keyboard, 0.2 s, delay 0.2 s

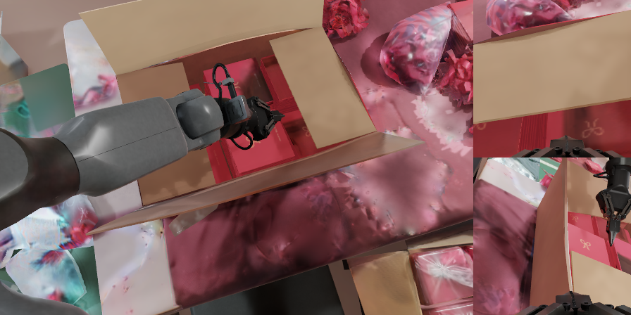R 496 567 287, -87 50 1, -28 -50 82, 0. L 136 698 379, 67 62 41, 31 26 -91, 0. Camera 910, 4 93 36, 100 -4 0

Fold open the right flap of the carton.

L> d24 f24 w9
